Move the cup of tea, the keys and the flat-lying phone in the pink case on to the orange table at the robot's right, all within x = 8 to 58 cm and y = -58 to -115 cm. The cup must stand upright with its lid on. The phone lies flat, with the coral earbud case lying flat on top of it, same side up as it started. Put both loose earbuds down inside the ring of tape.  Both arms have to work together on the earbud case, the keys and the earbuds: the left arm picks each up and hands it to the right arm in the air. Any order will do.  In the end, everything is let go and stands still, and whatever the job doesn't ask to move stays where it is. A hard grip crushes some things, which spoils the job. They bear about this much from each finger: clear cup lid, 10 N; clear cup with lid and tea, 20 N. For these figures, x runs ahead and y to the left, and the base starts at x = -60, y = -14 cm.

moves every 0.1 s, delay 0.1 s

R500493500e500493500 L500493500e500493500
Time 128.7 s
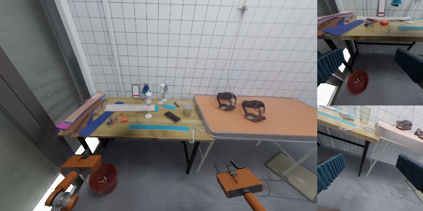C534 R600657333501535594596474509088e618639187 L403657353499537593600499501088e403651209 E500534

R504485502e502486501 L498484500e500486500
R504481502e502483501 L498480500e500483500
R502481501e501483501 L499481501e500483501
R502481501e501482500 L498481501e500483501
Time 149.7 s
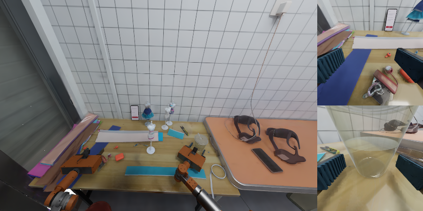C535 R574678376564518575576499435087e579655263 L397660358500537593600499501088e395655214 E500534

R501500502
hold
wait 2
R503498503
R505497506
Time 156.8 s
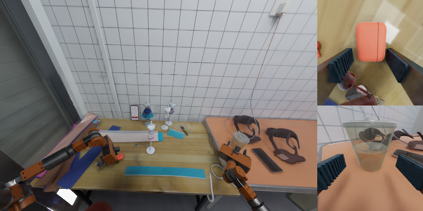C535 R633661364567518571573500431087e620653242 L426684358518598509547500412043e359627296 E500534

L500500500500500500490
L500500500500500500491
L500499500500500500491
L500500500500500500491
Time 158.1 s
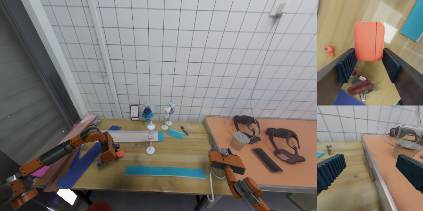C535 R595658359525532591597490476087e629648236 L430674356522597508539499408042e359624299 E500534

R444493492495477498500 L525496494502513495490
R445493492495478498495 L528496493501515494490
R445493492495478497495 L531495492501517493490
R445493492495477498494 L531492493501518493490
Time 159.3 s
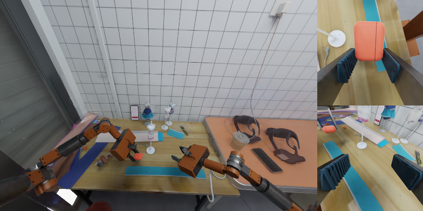C535 R519651347438555556563493577071e633636276 L464664348545589489478499403042e373623309 E500534

R444491492495477499500 L509500498
R444492492495477498500 L505500499
R444491492495477497500
R450498496497483497500
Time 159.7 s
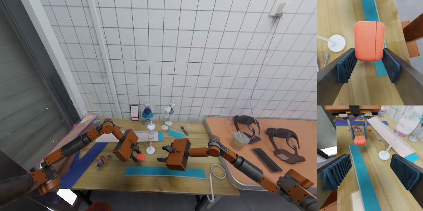C534 R495648343424560525531499595067e621631295 L466664347545589489477499403042e375623309 E500534

R456505499498489498500e453507514
R469509499499494499500e462515498
R479509501
R491506501
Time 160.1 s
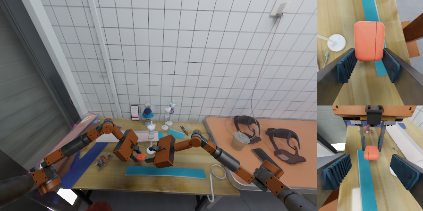C534 R481652343423562517522500598067e607631301 L466664347545589489478499403042e375623309 E500534

R498501499
hold
hold
hold
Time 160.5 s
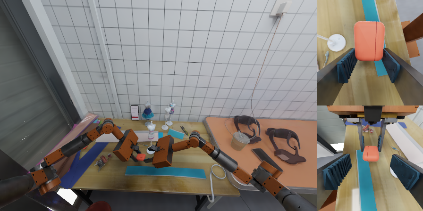C534 R481652343423562517522500598067e604632301 L466664347545589489478499403042e375623309 E500534

hold
R494504502
R489508504499500501500
R484513504
R481516504e477511493
R484512502e479511492
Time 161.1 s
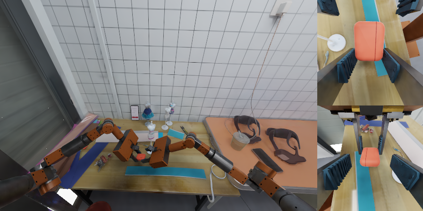C534 R475658345423562517521500598067e600634300 L466664347545589489478499403042e375623309 E500534

R486509501
R493504501500499500465
R498500500500499500465
R500500500500500500475
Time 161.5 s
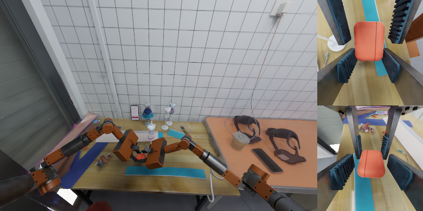C534 R471660346423561516521501598044e595636299 L466664347545589489477499403042e375623309 E500534

R500500500500500500487
R500499500500500500489
R500500500500500500489
R500500500500500500489
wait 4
L500499500500500499517
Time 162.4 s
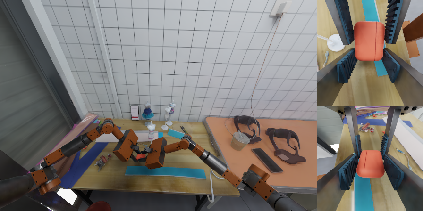C534 R471660346423561516521501598043e595636299 L466664347545589489477499403042e375623309 E500534

L500499500500500499517
L500500500500500500509
hold
hold
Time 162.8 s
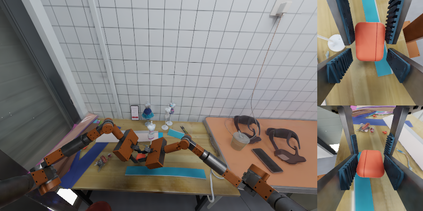C534 R471660346423561516521501598043e596636299 L467664347545588489478499403059e375623309 E500534

hold
R506495499 L496499501
R512490497 L492499502
R525487498499503501490 L487499503
R536486498497505502490 L482499503500499501500
R549492500494510504490 L476500503500494504500
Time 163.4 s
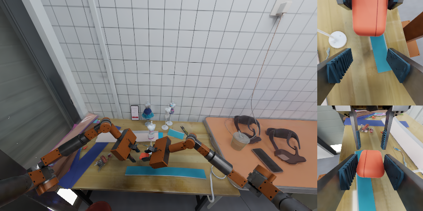C534 R481655344423561517524503597043e605637295 L461664349545589489478499402059e371623308 E500534

R559497502491515506490e543513464 L473501504500489506500
R564500502490516506490e544512457 L471501503499486507500
R564500501490516506490 L470501502498483508500
R565501501491515506490 L469502502498482509507
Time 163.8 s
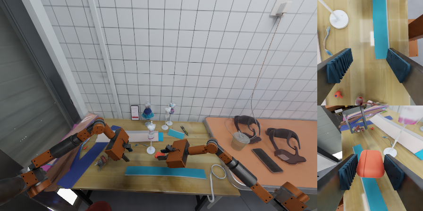C535 R507653345422556527545520587043e623639280 L449664350537593497500497400059e366622306 E500534

R566501502493514506490 L469502502498481510507
R566501501495513505490 L468501502498481510506
R566502501496512504490 L468501501498481509500
R565502501498511503490e534490452 L467501502498481508506
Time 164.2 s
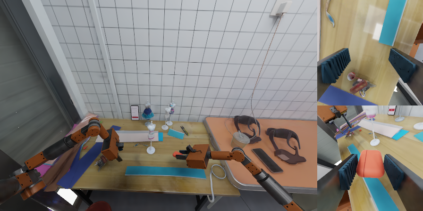C535 R535653345423552538558532575043e641637261 L435665351522598503530496405068e362621304 E500534

R566503501500511502490e530487452 L466501502498481508505
R565503500501511502490 L465501502497481508506
R565503500502510501490 L466500502497481508500
R565503500502509500490 L468500502497483506500
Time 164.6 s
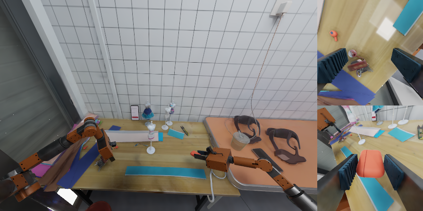C535 R563653346428548551568533565043e653630241 L420665352508600504557498418077e359620303 E500534

R565504501502509499490 L471500502497486505500
R566504501503510498490 L476500502498488504500
R565503500504509498490 L481500501498490503500
R565503499504508498490e504488467 L485499500498493502500
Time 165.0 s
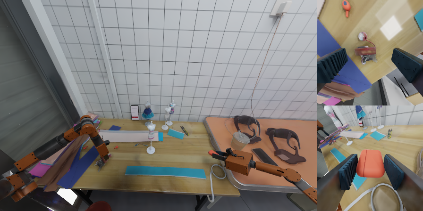C535 R591654346437545563577528557043e661621225 L409665353501600501572500430077e356620302 E500534

R565504500504509497490e499492469 L490499501499495501500
R563504500505509497490 L495500501
R563503500505509496490
R564503500504509496490
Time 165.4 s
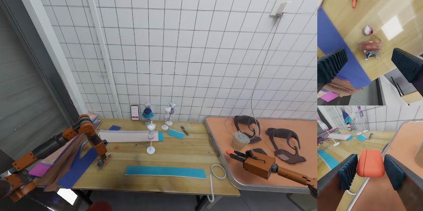C535 R619654346449543574586519548043e661618214 L406665353500600500575500434077e355619302 E500534

R564503500504508496490
R564502501504509496490
R563501501504509496490e491509494
R562502501504508495490e490511498
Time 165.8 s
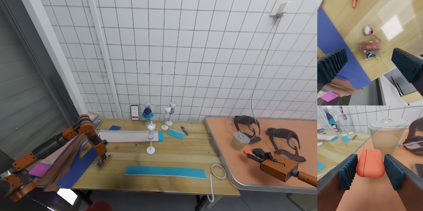C535 R647655347462541583592510538043e659618210 L406665353500600500575500434077e355619302 E500534

R562501502505509495490
R553501501504508496490
R543501501502506497490
R531500501502504498490
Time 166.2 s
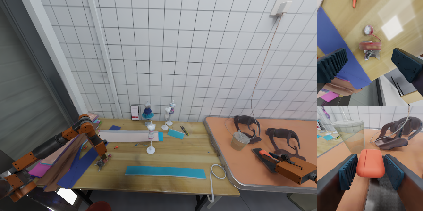C535 R671657347474539588596502527043e657621210 L406665353500600500575500434077e355619302 E500534

R521499501501503498490
R511499501
R502499500e498503501
hold
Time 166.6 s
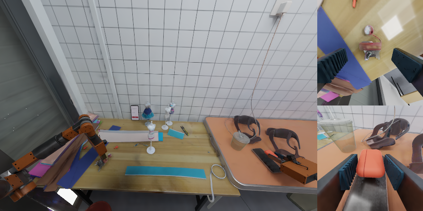C535 R676656347477539589597500525043e657621211 L406665353500600500575500434077e355619302 E500534

hold
hold
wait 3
R500504500 L501506500
R500508500 L501511500
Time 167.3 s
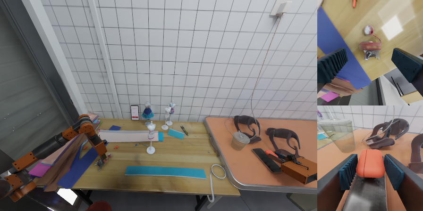C535 R676657347477538590597500525043e656622212 L406666354500600500575500434077e356620301 E500534

R501513500 L502519500
R501517500 L502525500499501500500
R500517500 L501522499
R500515500 L501517499
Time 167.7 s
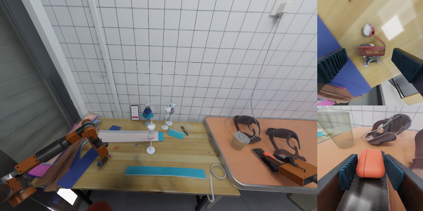C535 R677664347477538590597500525043e654625214 L406675354500600499575500434077e356623299 E500534

R500511500 L501514499
R500508500 L500513499
R500504500 L500507500
hold
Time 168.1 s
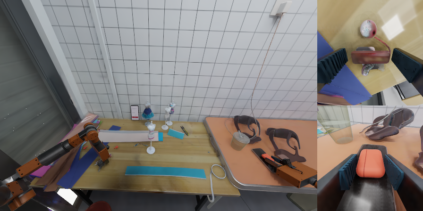C535 R677668347478538590597500524043e653627215 L406680354500600499575499434077e357625297 E500534

hold
hold
R500500500501500500519 L500500500500500500471
R500500500501500500519 L500500500500500500471
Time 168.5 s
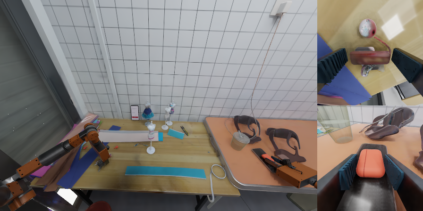C535 R676668347477538590597500525050e652628215 L407680354500600499575499434067e357625297 E500534

R500500500500500501512 L500499500500500500481
L500499500500500500487
L500500500500500500487
L500500500500500500487
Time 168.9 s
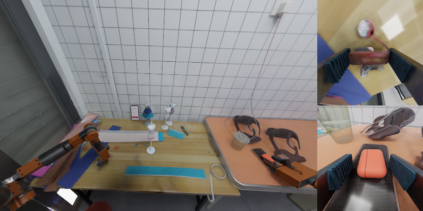C535 R676668347477538590597500525061e652627214 L407680354500600499575499434061e357624298 E500534

R501493496 L500492500
R501486492 L500484500
R498483489499499499500 L499477499499501501490
R494482488 L497473498498502502490
R480488491497497498500 L493480496494503504490
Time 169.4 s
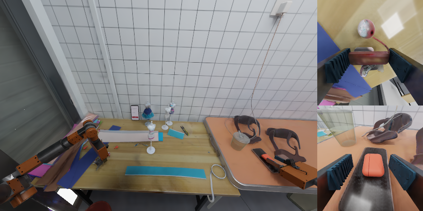C535 R675660343477538589597500525061e655623210 L406672352498600497573499432061e358621301 E500534

R467494495496494497500 L489489493489504507490
R453495496495492496500 L486493490482506506490
R444494496494491495500 L483494487477508504490
R439494495494489495500e511483497 L481494486474507498490
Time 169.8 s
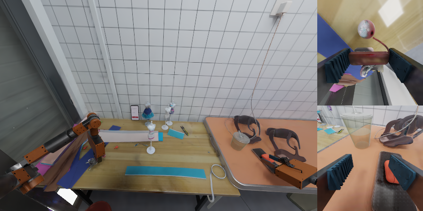C535 R656657341470546583593497535061e659616205 L399668347488595471568487427061e361616309 E500534

R437493495494489495500e512484503 L482495484471505492490
R437492496494490494500 L489495485473500488490
R437492496494489493500 L497495486476494484490
R437492496494488494505 L514497489481485486490
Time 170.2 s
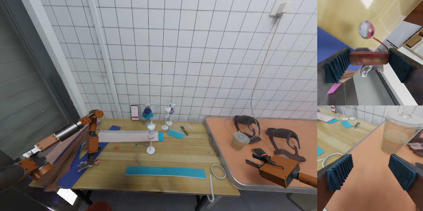C535 R628655339462557572586494551061e664610209 L394667340503575434560446441061e366611314 E500534

R437491496495489494505e507502529 L528498491485477490490
R438489498495489494500e499516535 L542498495489473495490
R437488499495489495500 L551499498492470501490
R436487499496489495505 L555501499493471506490
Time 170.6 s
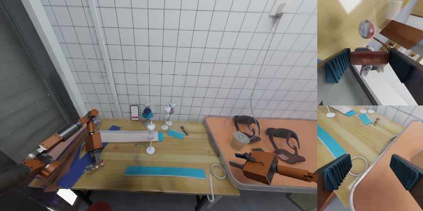C535 R601653337456568559575493565066e666613225 L411665338537562431572434479061e371616313 E500534

R436486499496489495505 L555502500493472510490
R436485500496489496500 L557502501493473512490
R435486500496489496500 L557502502492473513490
R435485500496489496505 L557501502492473513490
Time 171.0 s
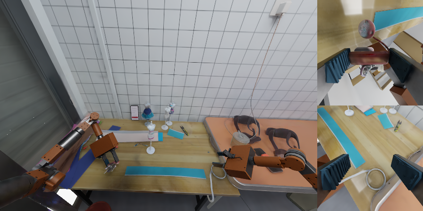C535 R573649335453576544563493578071e655625251 L436666339552564444584450521061e376627306 E500534

R435485499495489496505 L556501502492474513490
R434484498495489496500 L556501503491474512490
R434484498495489496500 L556501503490473512490
R434485498495490495500 L556501502490474511490
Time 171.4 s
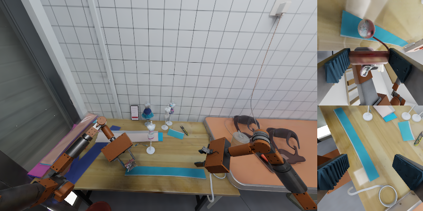C534 R546644334453583529549497587075e634630282 L460667340559570459574473562061e388635301 E500534

R434485497495490495500e429494559 L556501502490474510490
R439487496496490495500e432492545 L555500502490474509490
R443489496496491496500 L554500502490474509490
R457500498497494497500 L548496498492481506490
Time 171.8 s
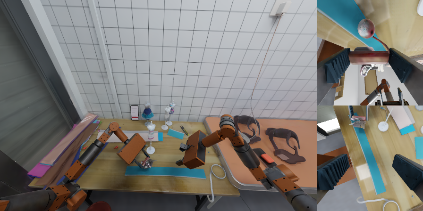C534 R521639333457589517536500593075e609629303 L484668342561575474544495590061e403640297 E500534

R469509500499496498500 L542493494495489503490
R482514501e480510495 L528492495498495501490
R490516502e487513489 L519492494
R495510500 L509496497
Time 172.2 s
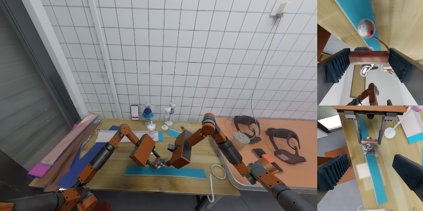C534 R511644334458589515533500594075e599629306 L497666340561576477535500594061e414641296 E500534

L502498499
hold
hold
R496507501
R493515503
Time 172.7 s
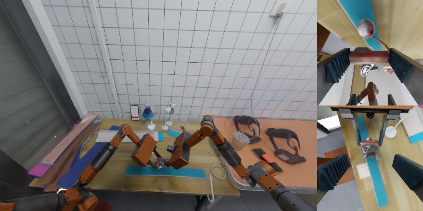C534 R510646335458589515533500594075e598631304 L498665339562575477536500593061e415641295 E500534

R491521503
R489525504
R489523503
R491520502e493509491
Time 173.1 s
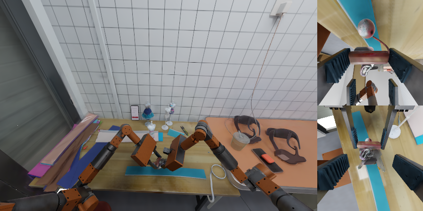C534 R506656337458589515533500594075e596634301 L498665339562575477536500593061e415641295 E500534

R492517502e493508491
R493515501
R496508500500501500460
R499502499500501500460
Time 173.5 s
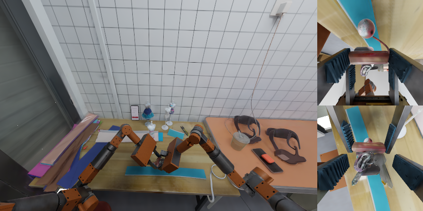C534 R503662338458589515534500594065e594637298 L498665339562575477536500593061e415641295 E500534

R500500499500500500471
R500500500500500500483
R500500500500500500489
R500499500500500500489
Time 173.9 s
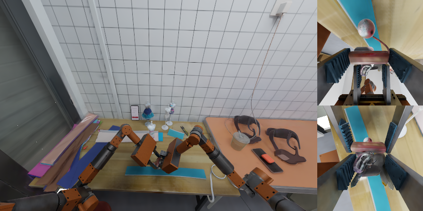C534 R503662338458589516534500594047e594637298 L498665339561575477536500593061e415641295 E500534

R500500500500500500489
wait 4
L500500500500500500517
L500500500500500500517
L500500500500500500510
hold
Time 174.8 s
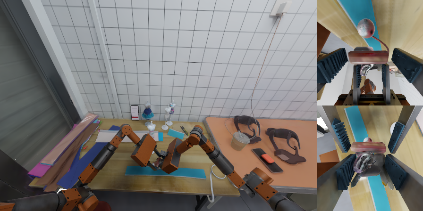C534 R503662338458589515534500594047e594637298 L498665339561575477536500593078e415641295 E500534

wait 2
R503492499 L495502502
R507485498 L489504504
R516483499501503501490 L481506506502503501500
R524483499502506502490 L475508507504507501500
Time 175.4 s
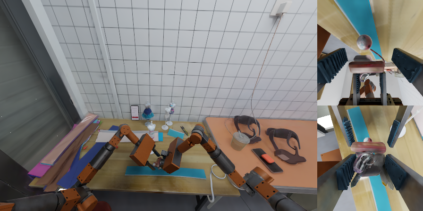C534 R507657336458589516535500594047e598637296 L493667340561576476537499593078e412640296 E500534

R538491501504512503490 L472506508508513502500
R549500503507517505490 L472504508511517503500
R557505503508520504490 L470502508512521503500
R560506502508521503490 L468502508513524502500
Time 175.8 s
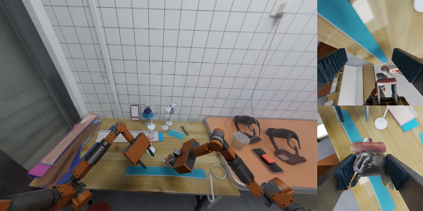C534 R526655337458584535557494582047e612640285 L481669344552581473560487579078e404637301 E500534

R560505501509521503490 L468502510513524502493
R561506501509522502490e537509442 L467502509512524503493
R561506501509522502490e532506441 L467501511511525504490
R560505500508522503490 L467501513510526504492
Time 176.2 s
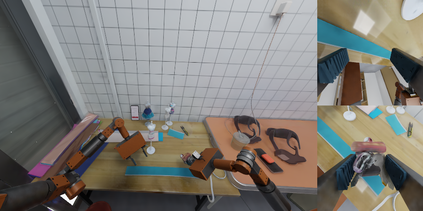C535 R552657339471575559581487557047e629644262 L467670348538588471586478546068e396630308 E500534

R561505500508523502490 L467500515508526505490
R560504500508523502490 L466501516507525506492
R559504499507522503490 L466500519508526506490
R560504499507522503490 L466500521508526506492
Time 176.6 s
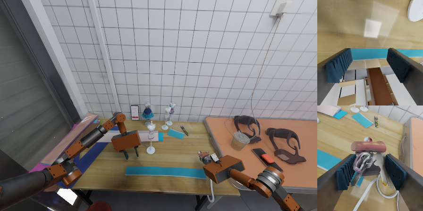C535 R578658340492565575596486523047e638643239 L453671354519594470598481504056e392621316 E500534

R559504499508522503490e502497452 L466499523508525507489
R559503499508522503490e496499455 L465499525508525507491
R559504498508522503490 L464498528510526505490
R559503500509521503490 L464498529511526504492
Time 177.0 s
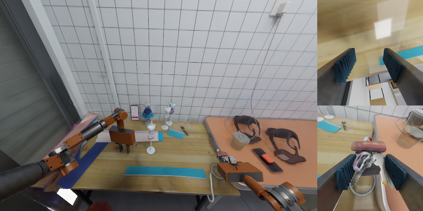C535 R605658341517554582598489486047e638642222 L437671366501598480593492463043e387613321 E500534

R557503500509521503490 L465499527510523502493
R558503499509521502490 L467499526510522499500
R549502500509518502490 L472499522508518498500
R542502500507515501490e475510489 L477500518505515498500
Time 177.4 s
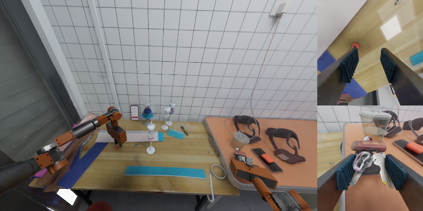C535 R629659341541543580590496456047e632643212 L424671377497600495575499434037e378609321 E500534

R530502500505511501490e479509494 L483500513504511498500e489502495
R520502499504508501490 L489499508503507498500e493504495
R509501500502503500490 L495500503501503498500
hold
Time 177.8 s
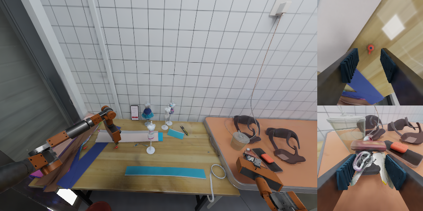C535 R639659341551538577584499445047e627646210 L419671381500600500566500425037e374609319 E500534

hold
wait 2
R500503500 L501505500
R500508499 L502511499500501500500
R500514499 L503519499499502500500
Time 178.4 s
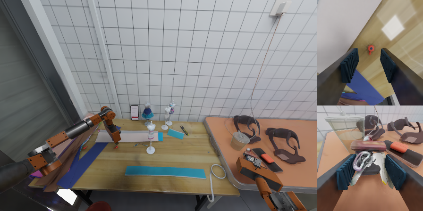C535 R639661341551538578584500445047e626646210 L419673381500600500566500425037e374610319 E500534

R500518499 L503524499
R500517499 L501521498
R500515499 L500518498
R500512499 L500515499
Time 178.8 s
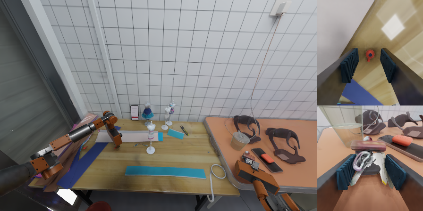C535 R640668341551538577584500445047e624646208 L420682381500600499565499424037e376613317 E500534

R500509500 L500512499e506509496
R500505500 L500506500e505507497
L502502500
hold
